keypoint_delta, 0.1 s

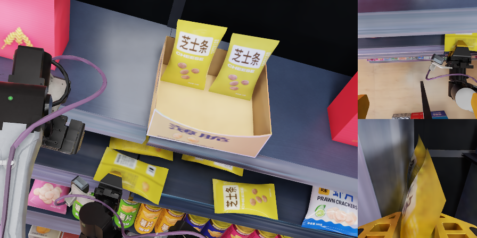R 56 953 545, 22 4 97, -1 -100 5, 23. L -103 674 468, 7 89 45, 99 0 -16, 93. Camera 984, 18 76 62, 97 -24 0

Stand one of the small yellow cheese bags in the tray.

R501481492495499501496508501 L500500500
